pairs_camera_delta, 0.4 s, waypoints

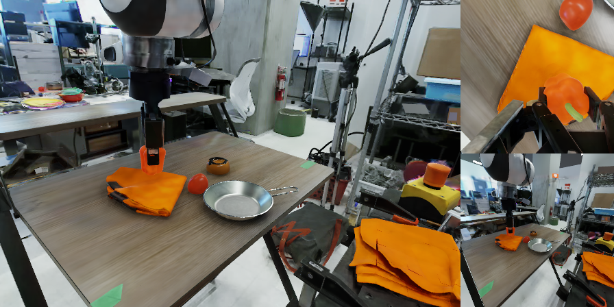R -156 3 546, -7 92 37, 32 38 -87, 45. Camera 300, 6 -93 -37

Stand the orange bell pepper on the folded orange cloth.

position x=-11 y=+13 z=+13 rotation rx=+0.0 ry=+0.9 rz=-0.9 grip=-40
